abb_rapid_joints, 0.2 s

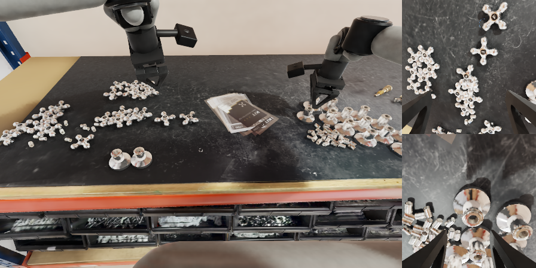R joints -62 51 -52 -89 -10 41 -83, 566 -294 78, 2 0 -100, 96 -28 2, 45. L joints -85 55 -67 -113 19 62 -53, 526 175 190, 35 0 -94, -90 -27 -34, 78. Torso joints 645. Base. Camera 68 58 439, 70 0 -71, 0 -100 0
T_ROB_R: MoveAbsJ [-62.2,51.0,-51.7,-88.7,-10.2,40.5,-83.1], vmax, fine, tool0;
T_ROB_R: g_MoveTo 45.0;
T_ROB_L: MoveAbsJ [-85.2,55.3,-66.5,-113.0,18.9,61.8,-53.2], vmax, fine, tool0;
T_ROB_L: g_MoveTo 77.7;
Set_torso [644.8];
Set_base [0.0,0.0,0.0];

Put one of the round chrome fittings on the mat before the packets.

T_ROB_R: MoveAbsJ [-62.6,50.1,-51.7,-87.4,-10.2,39.7,-83.1], vmax, fine, tool0;
T_ROB_R: g_MoveTo 45.5;
Set_base [-0.2,0.0,0.0];
